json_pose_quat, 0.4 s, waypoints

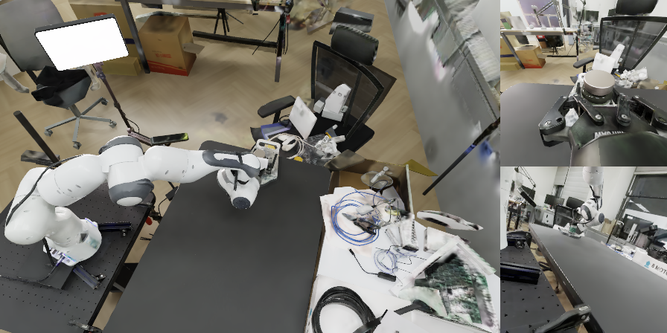R 608 552 93, 0 93 -37, 100 0 1, 64. Camera 770 -262 1188, -14 56 -81, 97 24 -1
{"arm": {"position": [0.608, 0.552, 0.093], "rotation": [0.394, -0.583, -0.589, -0.397], "gripper": 0.064}}

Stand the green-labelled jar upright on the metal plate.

{"arm": {"position": [0.617, 0.556, 0.086], "rotation": [0.403, -0.584, -0.576, -0.406], "gripper": 0.040}}
